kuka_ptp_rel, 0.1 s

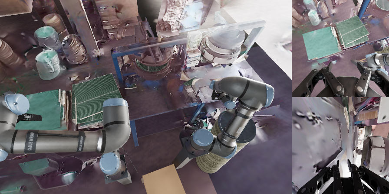R joints -129 -119 -113 -158 -107 75, 445 -734 24, 83 -28 -49, 49 -8 87, 32. L joints -6 -76 -77 -121 72 102, 247 608 515, 30 -10 -95, -30 -95 0, 88. Camera -231 138 1261, 52 -13 -85, -26 -97 0

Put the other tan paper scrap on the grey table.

R: PTP_REL {A1 -0.21, A2 0.50, A3 -0.44, A4 -0.47, A5 -0.06, A6 -0.32}
R: GRIP(32.0)
L: GRIP(87.5)
